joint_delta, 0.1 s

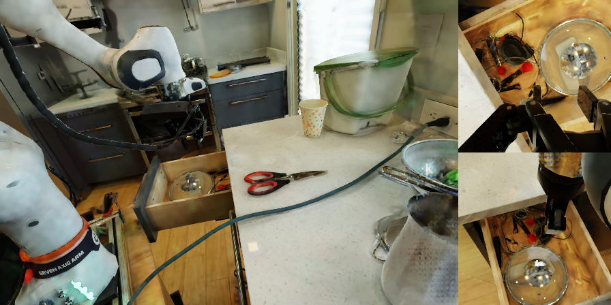R joints 12 -21 9 -155 5 139 -28, 378 142 55, 6 2 -100, -70 72 -2, 41. Camera 229 -506 373, 34 80 -49, 87 -46 -16

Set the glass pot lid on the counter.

R564482488458551544391502
